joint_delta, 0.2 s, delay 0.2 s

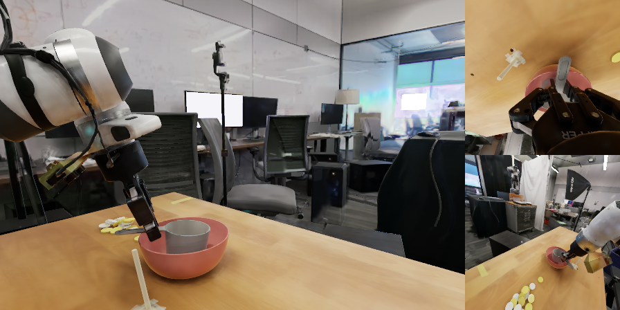R joints -5 15 11 -143 -66 166 93, 488 84 82, 28 -14 -95, 42 91 -1, 20. Camera 260 -366 285, 69 71 -14, 72 -69 -2

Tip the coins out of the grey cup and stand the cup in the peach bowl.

R510529488521467508529513
